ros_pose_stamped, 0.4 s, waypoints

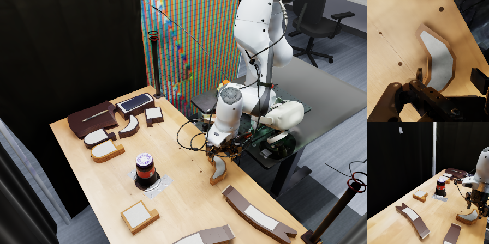R 379 232 70, -2 -2 -100, -86 51 1, 75. Camera 882 754 940, -38 -63 -68, -85 52 0
pose: {position: {x: 0.3788, y: 0.2324, z: 0.0697}, orientation: {x: 0.496, y: -0.868, z: 0.002, w: 0.012}}
gripper: {position: 0.0755}

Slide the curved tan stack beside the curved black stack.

pose: {position: {x: 0.3811, y: 0.2336, z: 0.0140}, orientation: {x: 0.498, y: -0.867, z: 0.000, w: 0.006}}
gripper: {position: 0.0754}
